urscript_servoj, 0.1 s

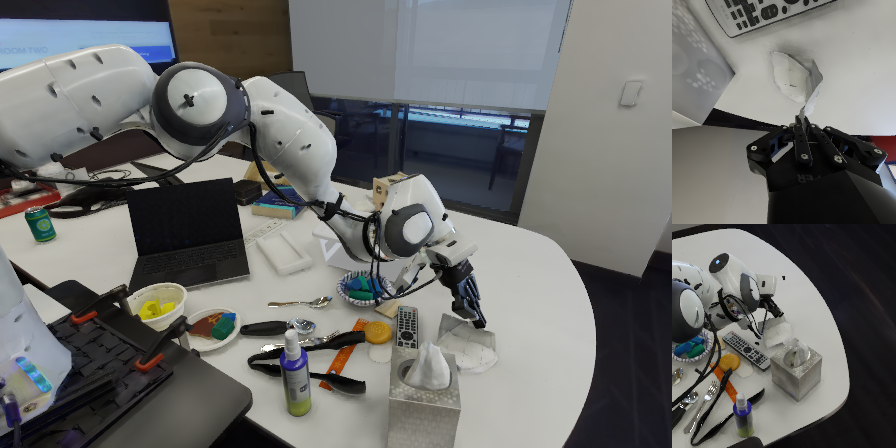R joints -21 73 -27 -70 -9 159 66, 588 -561 103, 2 -53 -85, 100 9 -3, 8. Camera -59 -620 646, 75 48 -46, 53 -85 -2
servoj([-0.3746, 1.2697, -0.4642, -1.2299, -0.1605, 2.7683, 1.1511])
rq_move(230)

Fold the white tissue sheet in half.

servoj([-0.3895, 1.3004, -0.4435, -1.1477, -0.1549, 2.7332, 1.1339])
rq_move(254)
